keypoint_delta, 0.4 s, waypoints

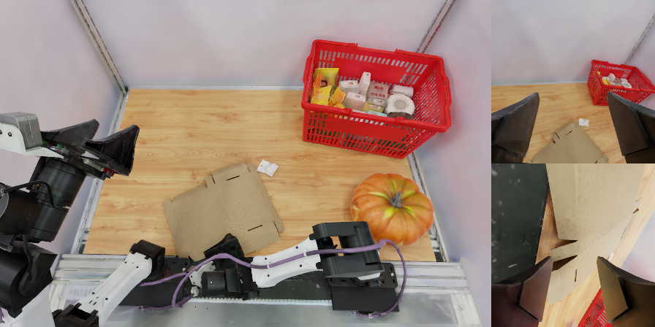R -60 907 233, -37 70 61, -26 -71 65, 61. L -236 402 305, 29 -18 94, 91 -26 -33, 90. Camera 952, -1 87 50, 100 2 0

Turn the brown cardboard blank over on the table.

R502515503504496507507501501 L500500500
